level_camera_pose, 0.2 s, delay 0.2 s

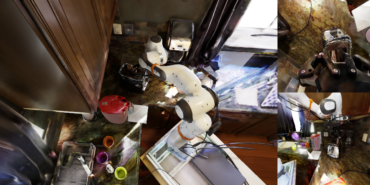R 56 1140 796, -13 99 8, -59 -1 -81, 51. Camera 1392, 0 89 45, 100 0 0
R514785449487599508441499419051

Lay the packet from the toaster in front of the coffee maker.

R495778457484599507461500408055
